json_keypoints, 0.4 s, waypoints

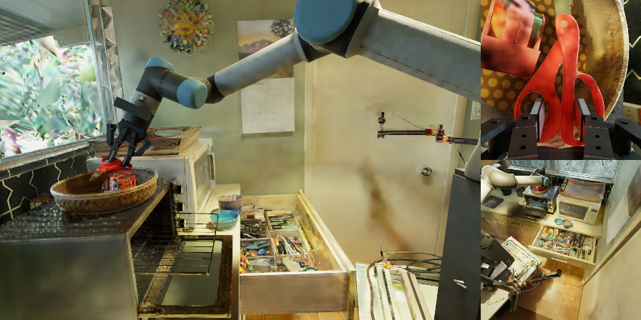R 949 -60 350, 42 26 -87, 88 10 46, 28. Camera 512 642 496, 13 -97 -21, -99 -12 -4
{"arm": {"points": [898.7, -90.8, 454.8, 927.7, -62.1, 339.4, 970.0, -57.3, 361.2]}}

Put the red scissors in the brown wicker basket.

{"arm": {"points": [915.8, -82.7, 400.9, 955.6, -52.9, 291.0, 977.3, -50.4, 302.3]}}
